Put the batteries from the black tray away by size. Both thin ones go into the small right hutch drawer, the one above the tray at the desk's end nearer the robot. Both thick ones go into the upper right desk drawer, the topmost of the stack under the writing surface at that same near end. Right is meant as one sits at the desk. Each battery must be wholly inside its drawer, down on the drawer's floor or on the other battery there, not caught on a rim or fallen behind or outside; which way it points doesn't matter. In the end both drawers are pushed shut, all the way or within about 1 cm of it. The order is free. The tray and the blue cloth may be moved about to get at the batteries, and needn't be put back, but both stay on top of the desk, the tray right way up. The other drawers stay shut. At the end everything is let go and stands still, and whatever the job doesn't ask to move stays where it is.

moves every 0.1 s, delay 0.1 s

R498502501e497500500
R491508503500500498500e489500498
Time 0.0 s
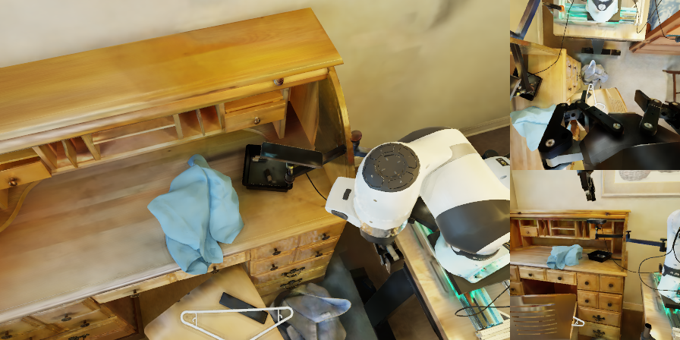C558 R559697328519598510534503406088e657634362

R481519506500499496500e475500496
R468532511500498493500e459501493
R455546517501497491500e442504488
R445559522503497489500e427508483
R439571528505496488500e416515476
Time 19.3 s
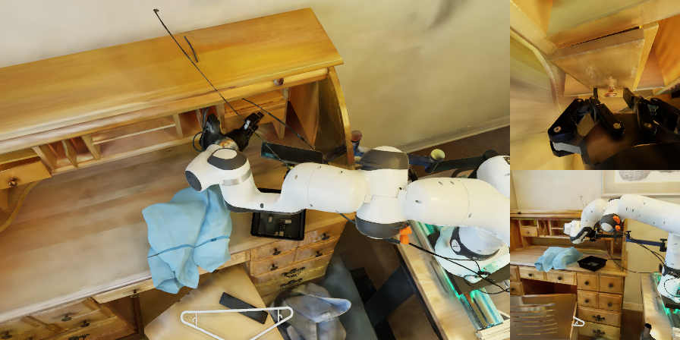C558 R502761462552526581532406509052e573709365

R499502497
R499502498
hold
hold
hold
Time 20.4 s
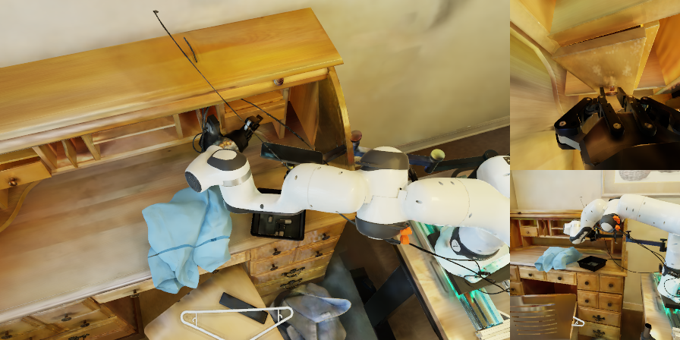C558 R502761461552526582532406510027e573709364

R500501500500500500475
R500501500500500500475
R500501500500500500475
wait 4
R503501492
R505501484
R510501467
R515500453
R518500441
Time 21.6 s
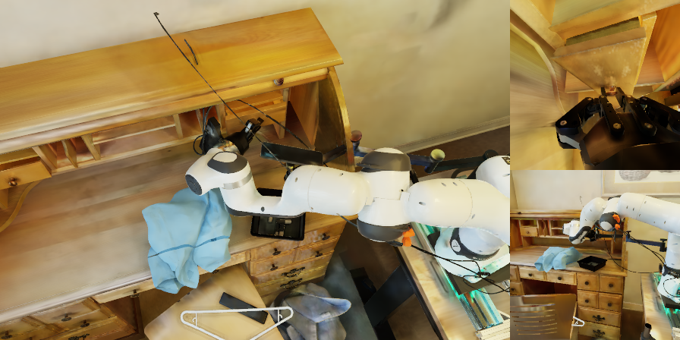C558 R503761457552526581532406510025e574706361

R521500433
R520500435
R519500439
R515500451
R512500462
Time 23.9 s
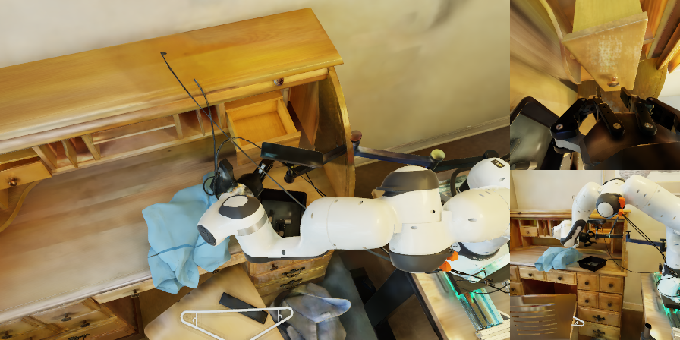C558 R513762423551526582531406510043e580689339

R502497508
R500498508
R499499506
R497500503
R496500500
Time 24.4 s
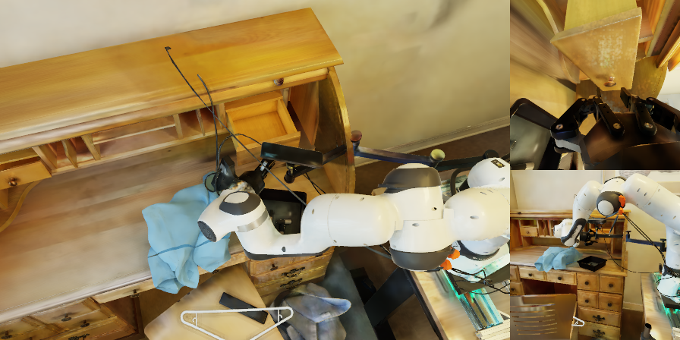C558 R515761424552526581532406510043e581688339

R490502491500500501500
R484503483
R479511463498499507500
R475519445497498512500
R482527434495497518500
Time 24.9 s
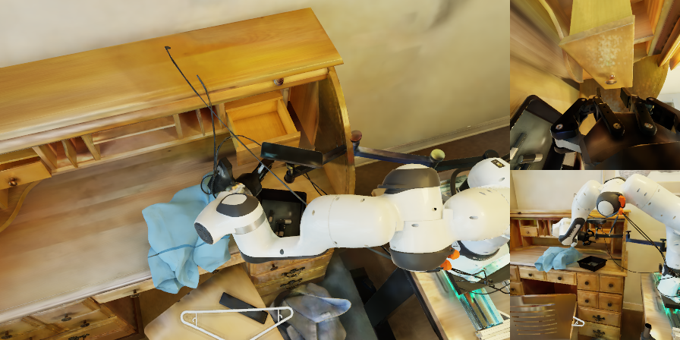C558 R511762419551531581536408512042e581688338

R490531430493496522500
R505531434492496523500
R522529439491496523500
R540526444491497522500
R553525446491497522500
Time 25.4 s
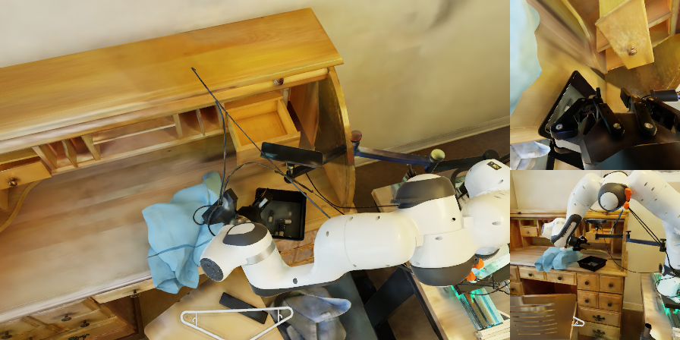C558 R507772395536547581559421519042e587682329

R565525448491497521500
R572525451492497520500
R578526457493497520500
R580527462494497520500
R580531469494497520534
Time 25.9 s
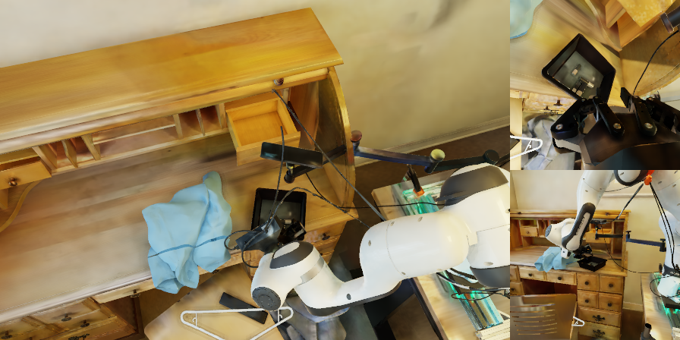C558 R527783375520560577577442525042e603664324

R579534475494497520534
R571541486495498522531
R564548496495499523521
R550558513496499524512
R538566527497499523500
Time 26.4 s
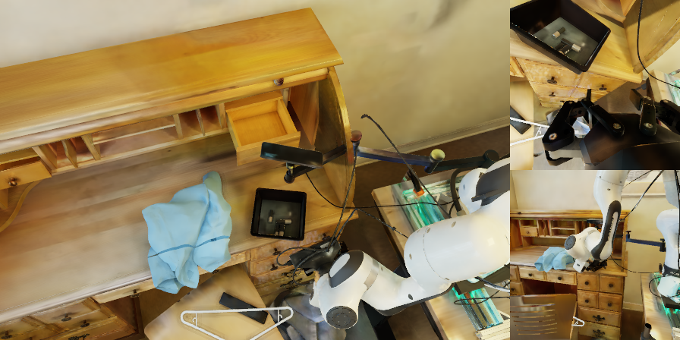C558 R552799365501567574590467529075e615656321

R521571541499498520500
R507573550501498517500e480597425
R498567553501498512500
R493560553501498508500
R489546545502497505500
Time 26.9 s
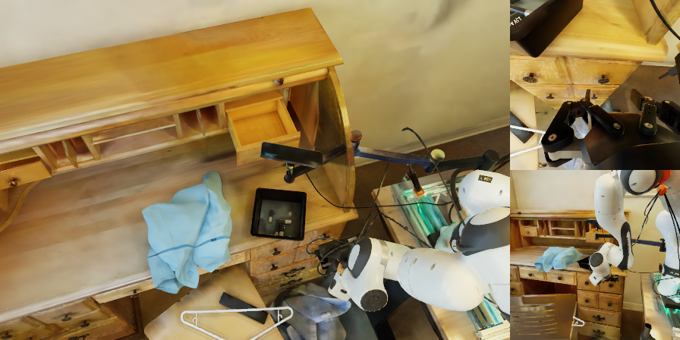C558 R564823377489571569596489527076e611674306

R486534536502496503500
R486522525502496501500
R487513517502496500500
R489507511501497500500
R490503507501497500500
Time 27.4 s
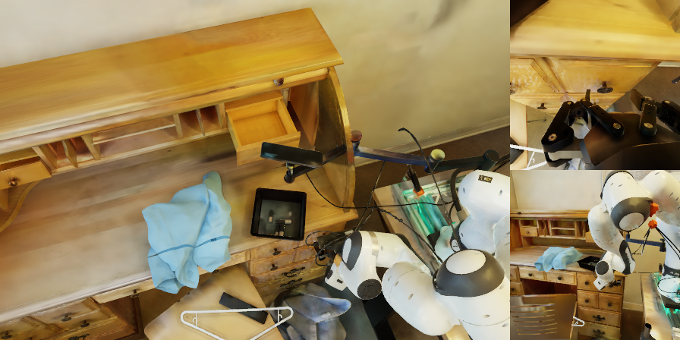C558 R563834387486570570596492527076e607695297

R492501506
R493501506
R494500506
R494500506
R495501505
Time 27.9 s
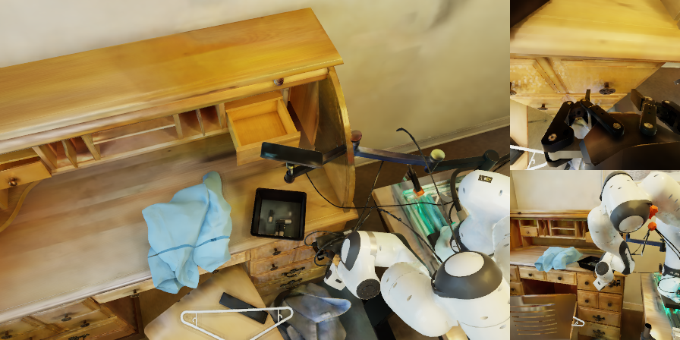C558 R562835388485570570596492528076e607696297

R496501504
R498501502
hold
hold
hold
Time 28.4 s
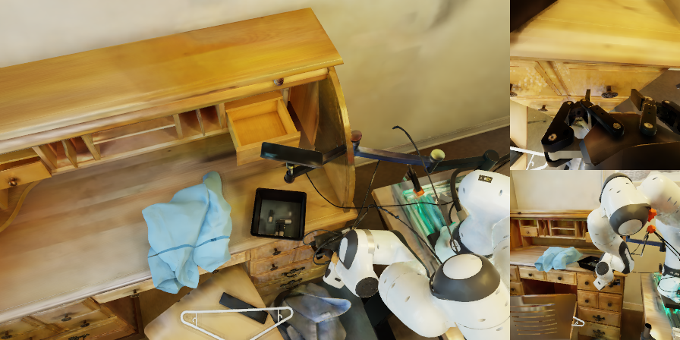C558 R560835389484569570595491530076e606698297

hold
hold
R501500499499500500460
R501500499499500500460
R501499500500500500460
R501499500500500500460
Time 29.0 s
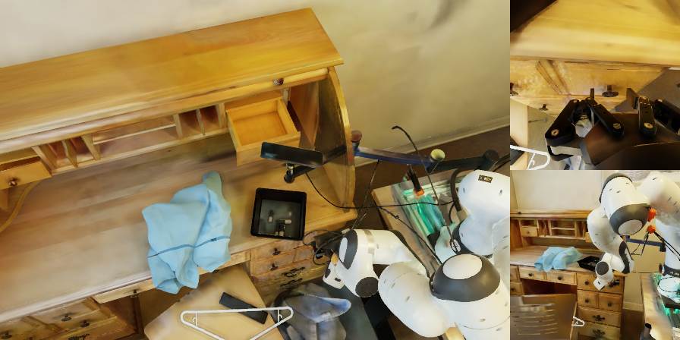C558 R560835389484570570595492530058e606698297

R502499500500500500460
R502499500500500500460
R502499500500500500467
R501499500500500500468
R501499500500500500468
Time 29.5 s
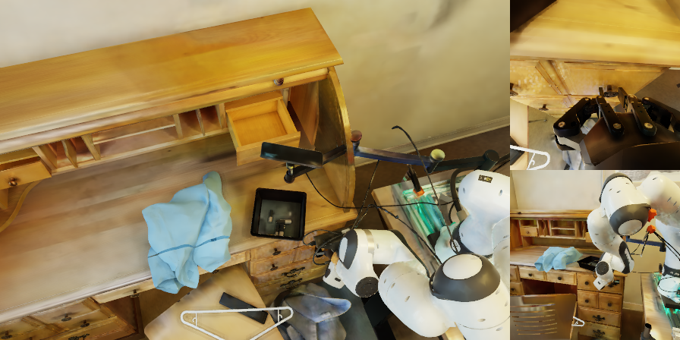C558 R560835389484570570595492530033e607698297

R501499500500500500467
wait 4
R504499492
R507499483
R512499466
R517499449
R523499432
R526499420
R528499414
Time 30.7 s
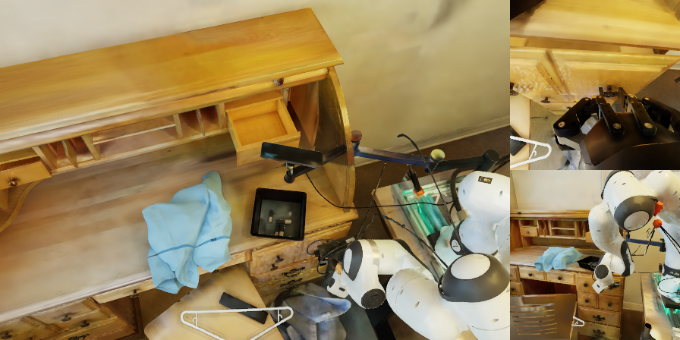C558 R563835380483568571595492531033e610693296

R528499413498501498490
R527499418497502498490
R525499424497502498490
R521499437498502498490
R517499447498502498490
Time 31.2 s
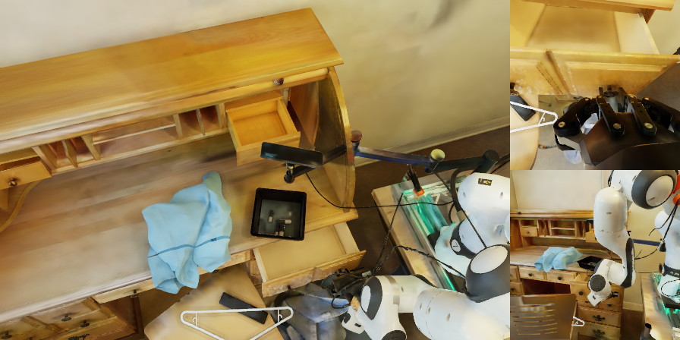C558 R571835354482568571595493531033e618682296

R512499464499502498490
R509499476499502498490
R506499484
R505499488
R505499488
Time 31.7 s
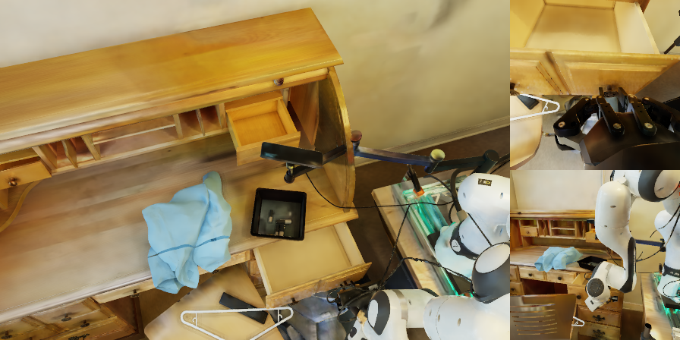C558 R573835346482569570595493531033e620679296

R505499488
R505499489
R504499492
R502499496
hold
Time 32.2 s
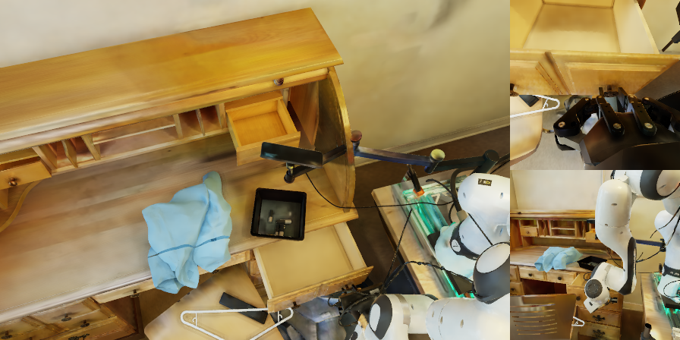C558 R575835342484570570595493530033e621678296

R500499504
R500499504
R500499504
R500499504
R500499504
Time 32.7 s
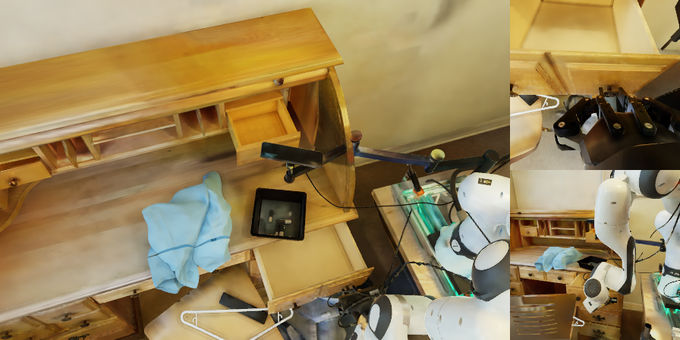C558 R575835342485570569595492529033e620678297

R500499504
R500499504
R500499504
R500499504
R500499504
R500499504
R500499504501499500520
R500499504501499500520
R500499504501499500520
R498501499499500500512
R496502494
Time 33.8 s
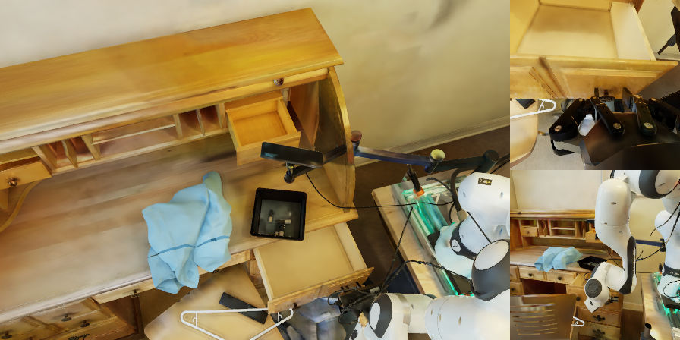C558 R576834345486569571595490529051e620678297

R495503493
R495503493
R496503493
R497502495
R499502497
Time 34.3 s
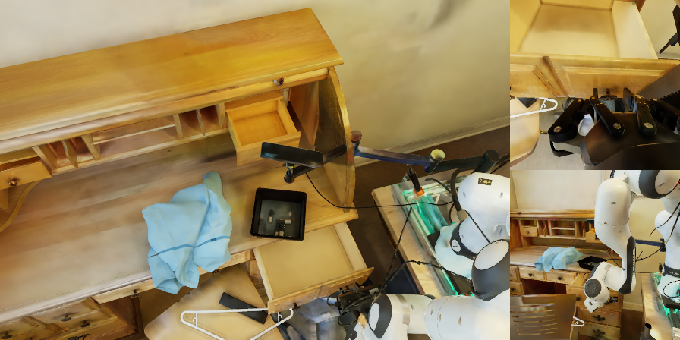C558 R575834343485569570595490529052e620678297

hold
hold
R507488496
R513475491501500500500
R517456489498500500500
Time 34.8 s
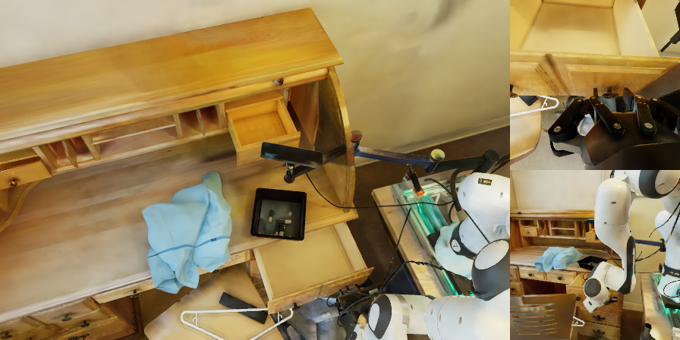C558 R574834342485570570595491530052e621676298

R520439489495501500500
R510428501490504500489
R499423514487506500489
R480428526486509499492
R466436531486511498500
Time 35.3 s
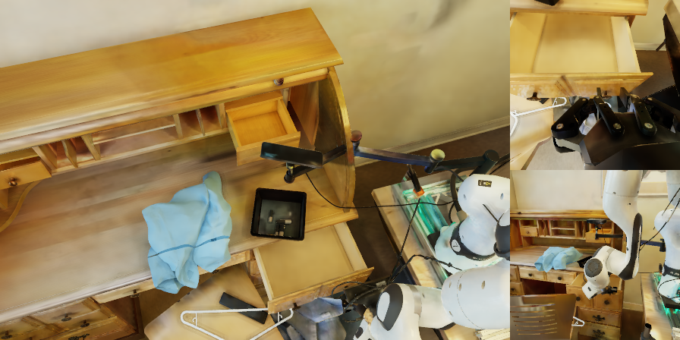C558 R573816340485576564596497527040e625659310

R452446530487512498500
R441454528489512498500
R436461528491513498500
R433467527492513498500
R433474529493513498500
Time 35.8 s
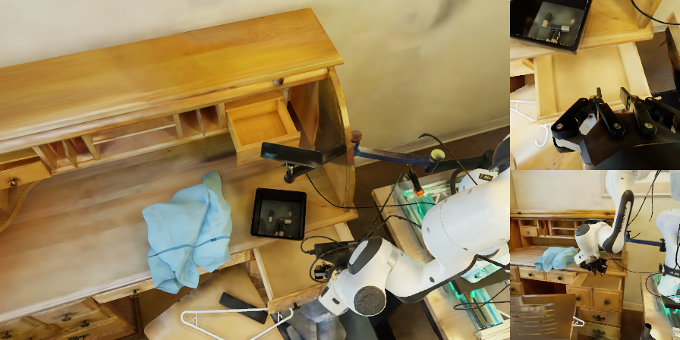C558 R552797353495586551599500511040e622646334

R434479530492513497500
R435486534492512497500
R435492537492512498500
R443498535493510499500
R451502531494509499500
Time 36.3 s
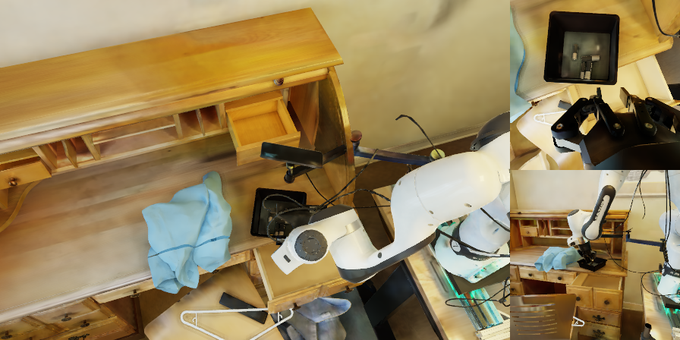C558 R528787368502592540600501493040e614647341

R466512523495507499500
R476519517496505498500
R486520507498502498500
R492518498
R494514492
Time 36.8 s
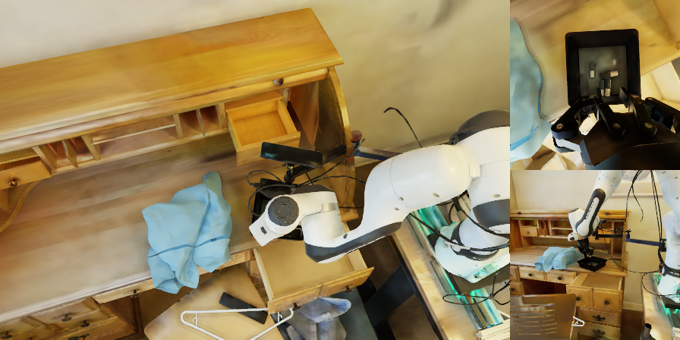C558 R517788380504594534599502484040e606652344

R495511488
R495509489
R496508490
R497508493
R498506496
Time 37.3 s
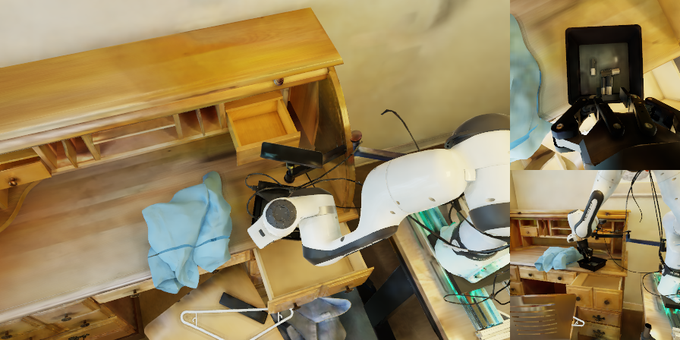C558 R516790378504594534599501485040e605653343

R499504499
hold
hold
R500498500
R501498500
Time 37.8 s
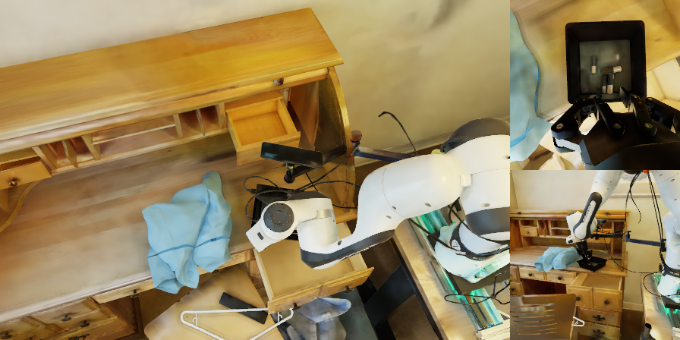C558 R515791378504594534599501485040e603654342

R501498500
R502498500
R502498500
R502498499
R502498499
R502498499
R502498499
R502498499
R502499499
R502499499
R502499500
R502500500
R502500500
R502500500
R502500500
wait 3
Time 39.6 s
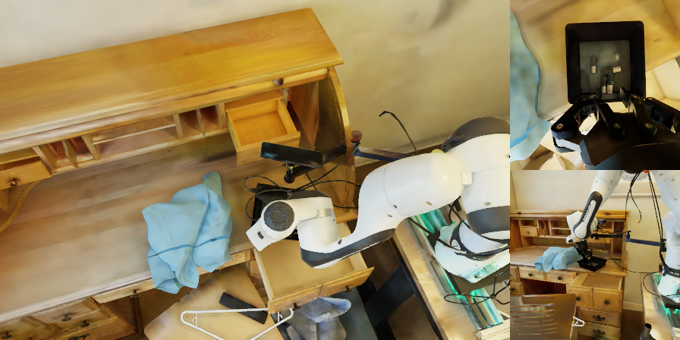C558 R516791378505594534599501485040e604654342

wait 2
R509511504500504500500
R518522508500508500500
R520532512500509500500
R516538514500509501500
R507540514501506502500
R500540513501504503500
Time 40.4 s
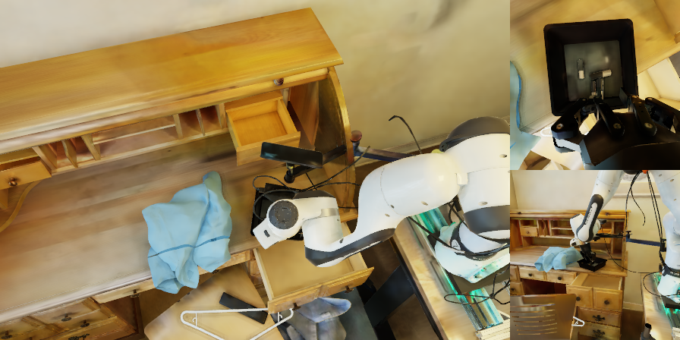C558 R523797380509594532598498479040e603655343

R496536511501503503500
R494532509501503503500
R492523507501502503500
R500500500500500500500
hold
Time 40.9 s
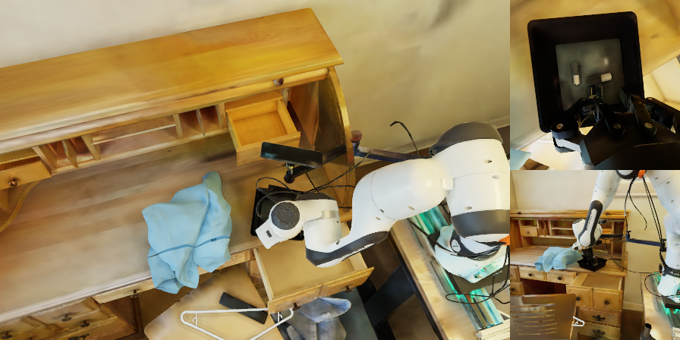C558 R525804383509594532597498478040e599658343

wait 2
R499499500501501501460
R497498499502502502460
R495498499502502502463
R493499499502502502473
R493499501502502502483
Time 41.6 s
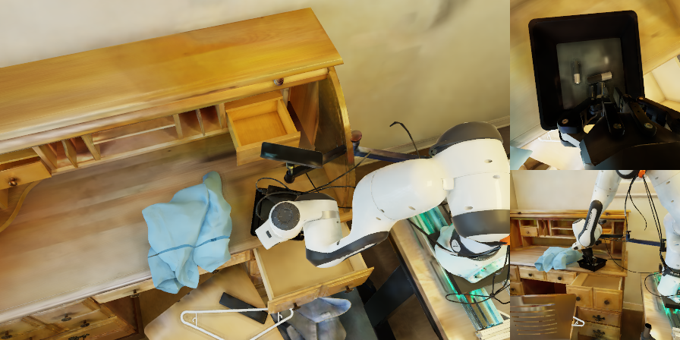C558 R524803382509594532598498478013e599658343

R493500502502502502492
R493500502502502502500
R493500502502502502500
R493500502502502502500
R493500502502502502500
R494500503
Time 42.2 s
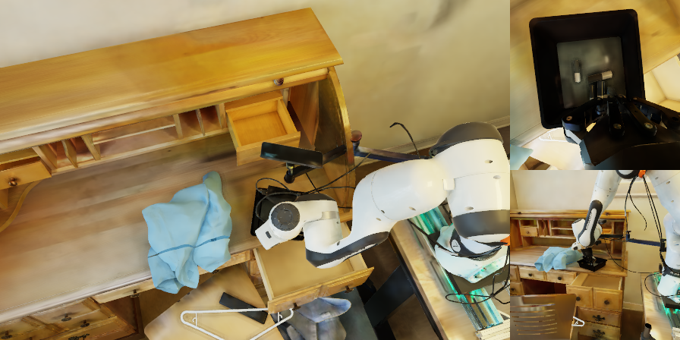C558 R524803381508594532597499478000e599658342

R495501503
R497502504
R498502504
R499503503
R499503502
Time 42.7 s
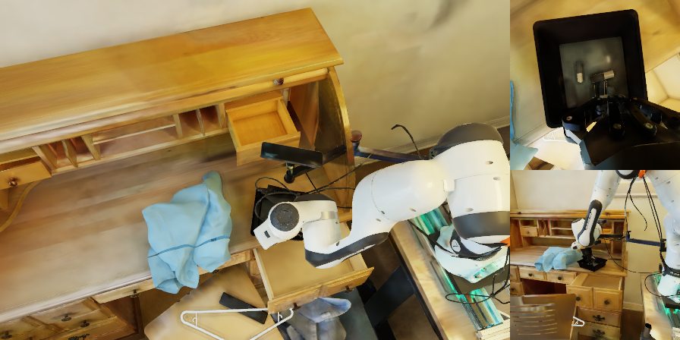C558 R523803382508594532597500476000e599658342

R499502501
hold
hold
hold
hold
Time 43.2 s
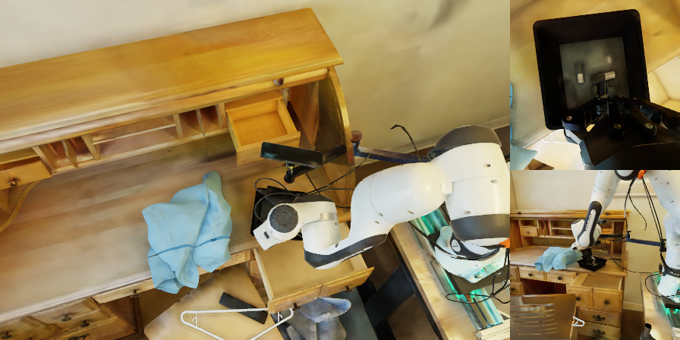C558 R522804382508594533597500476000e599659341

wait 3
R501498500
R501496500
R501497500500500500540
R501497499499500500540
R501497499499500500537
R501497499499500500528
R501497499499500500519
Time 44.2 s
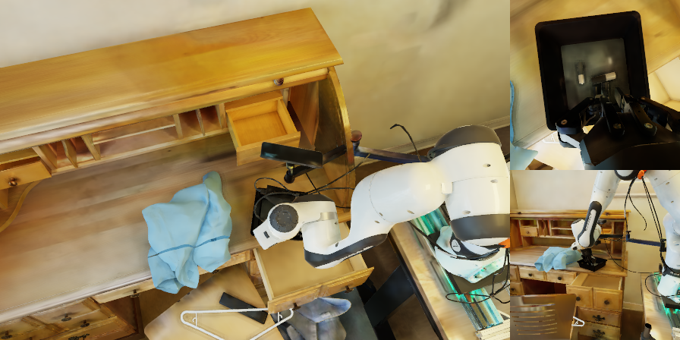C558 R522803383508594534597501477026e599659342

R501497499499500500510
R501497498
R501497498
R502498499
R502499499
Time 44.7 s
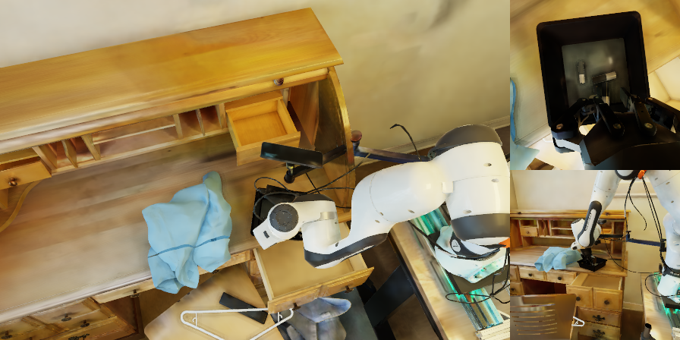C558 R522803382507594534597501477041e599659342

R503500500
R504501500
R503501500
R503500500
R502504501
R502509502
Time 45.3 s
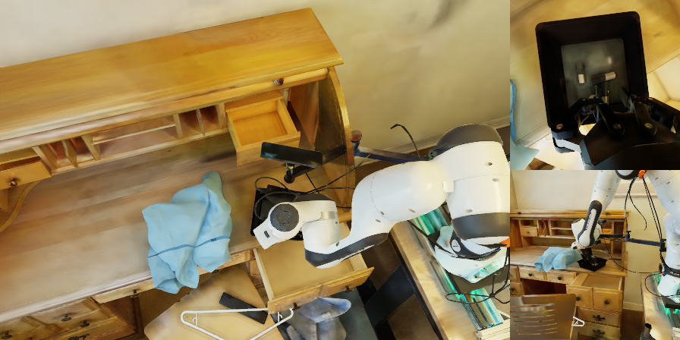C558 R522803382507594533597501476041e599658342

R501511503
R499514503
R497515502
R496517502
R495518502
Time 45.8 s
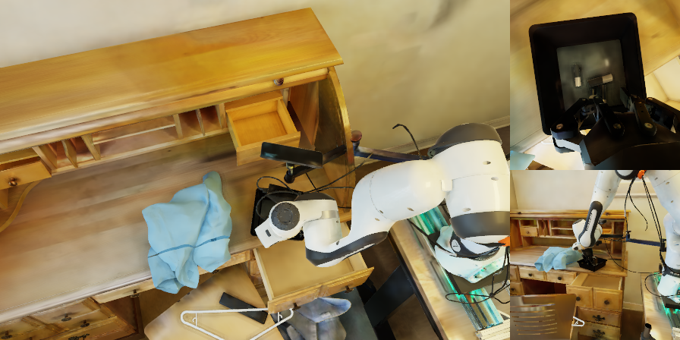C558 R524804383509594533597500475041e599659342

R495518501
R495516501
R494513500
R494511500
R493510500
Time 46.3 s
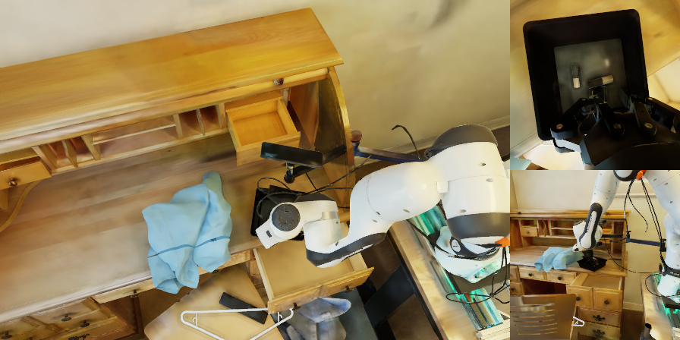C558 R524806384509594533597500476041e598660342

R494510500500500500480
R495508500500500500480
R497507501500500500484
R499507500500500499494
R500507500
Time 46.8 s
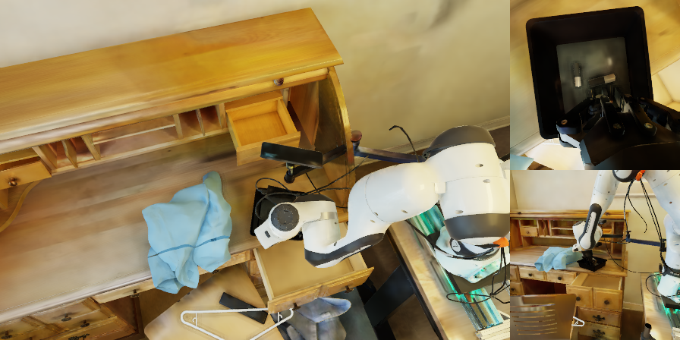C558 R523807384507594533597501477021e597660342

R500507500
R500507500
R500507500
R500507500
R500507500
R500507500
R500507500
R500507500
R500507500501501500478
R500507500501501500478
R501507500501501499482
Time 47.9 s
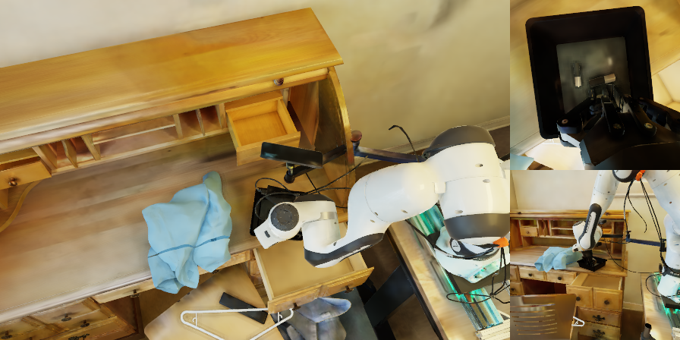C558 R523807384507594533597500477016e597660342

R501507500501501499486
R501507500501501499486
R501507500501501499486
R501507500
R501507500
R501507500
R501507500
R501507500
R501507500
R501507500
R501507500
R501507500
R501507500
R501507500
R501507500
R501503500
R501499499
R500492499
R500485498
R501476497502501499490
R502466496503501499490
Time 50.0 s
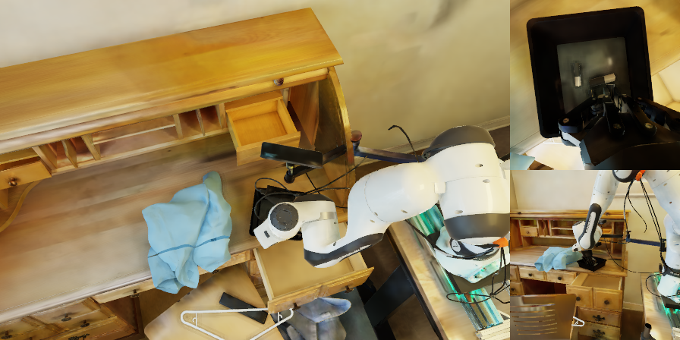C558 R522806384507594533597501477014e597660342

R505455494505501498490
R507447492507501497490
R512439489512501496490
R516433487517502496490
R524438485521503496490
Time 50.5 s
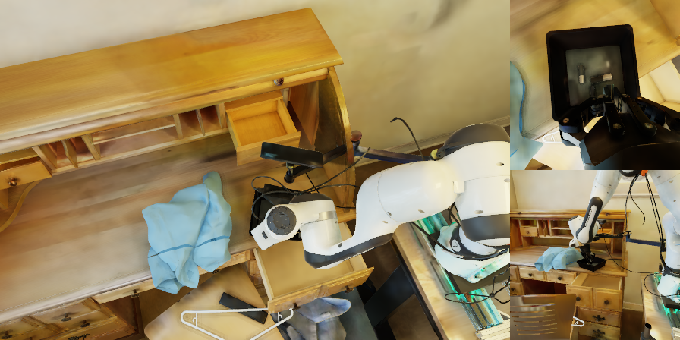C558 R522795381509591539598499478014e603656340

R531445483524503496490
R541464484523504498490
R549480486520505500490
R561504491513507503490
R570520495507508506490
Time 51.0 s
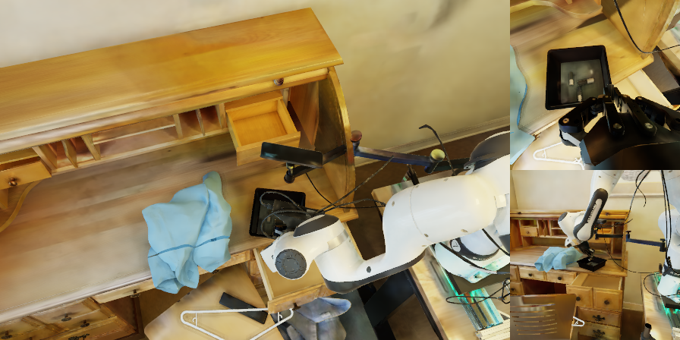C558 R532783373514579560597500476014e612651332

R572534500500509509490
R568542501495509511490
R560550505492509512490
R552555507491510513490
R537562513492510512490
